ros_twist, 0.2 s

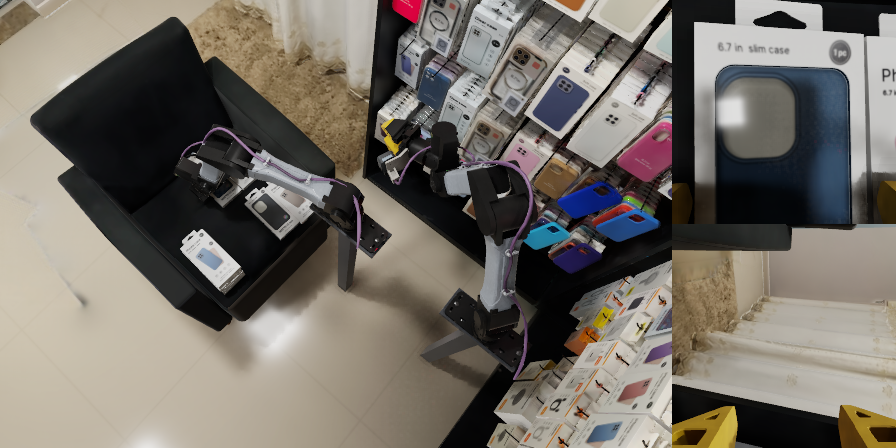R 226 277 374, -1 96 -29, -1 29 96, 44. L -102 705 32, 21 45 -87, 98 -7 20, 82. Camera -346 -40 1473, 26 22 -94, 65 -76 0

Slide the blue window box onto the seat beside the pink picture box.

right_twist: {linear: {x: 0.000, y: 0.000, z: 0.000}, angular: {x: 0.00, y: 0.00, z: 0.00}}
right_gripper: {position: 0.045}
left_twist: {linear: {x: 0.078, y: 0.002, z: -0.003}, angular: {x: -0.05, y: -0.04, z: -0.05}}
left_gripper: {position: 0.076}
